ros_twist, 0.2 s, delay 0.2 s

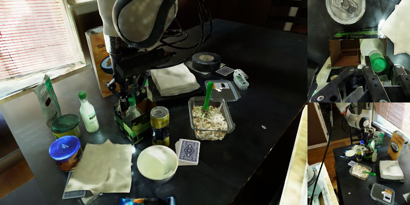R 572 140 161, 0 0 -100, 31 95 0, 25. Camera 206 496 533, 49 -63 -60, -81 -58 -5

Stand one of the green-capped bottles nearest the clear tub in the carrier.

twist: {linear: {x: 0.002, y: -0.004, z: 0.004}, angular: {x: 0.00, y: 0.00, z: 0.00}}
gripper: {position: 0.040}
